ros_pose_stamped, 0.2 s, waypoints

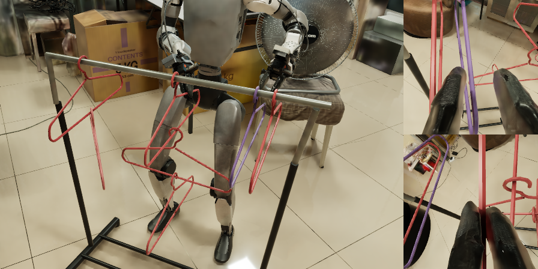R 293 48 829, 72 53 -45, 23 -79 -56, 6. L 207 263 863, 92 -11 -39, -8 -99 10, 26. Camera 1146 467 1317, -77 -33 -55, -42 91 5
right_pose: {position: {x: 0.2928, y: 0.0479, z: 0.8294}, orientation: {x: -0.852, y: 0.020, z: -0.413, w: 0.322}}
right_gripper: {position: 0.0059}
left_pose: {position: {x: 0.2068, y: 0.2626, z: 0.8631}, orientation: {x: 0.833, y: -0.007, z: 0.550, w: 0.064}}
left_gripper: {position: 0.0262}

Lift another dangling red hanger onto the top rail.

right_pose: {position: {x: 0.2930, y: 0.0481, z: 0.8321}, orientation: {x: -0.851, y: 0.020, z: -0.414, w: 0.321}}
right_gripper: {position: 0.0000}
left_pose: {position: {x: 0.2108, y: 0.2567, z: 0.8621}, orientation: {x: 0.834, y: -0.006, z: 0.548, w: 0.064}}
left_gripper: {position: 0.0265}
